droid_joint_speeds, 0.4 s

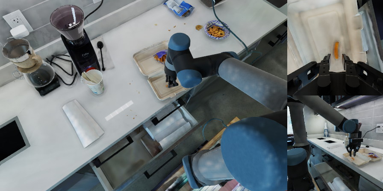R joints -206 -90 126 -126 -90 89, 435 -62 48, 0 0 -100, -91 42 0, 27. Camera 159 336 841, 34 -29 -90, -64 -77 0

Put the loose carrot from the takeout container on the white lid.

[-0.02, 0.02, 0.02, -0.04, 0.00, -0.02, 0.68]
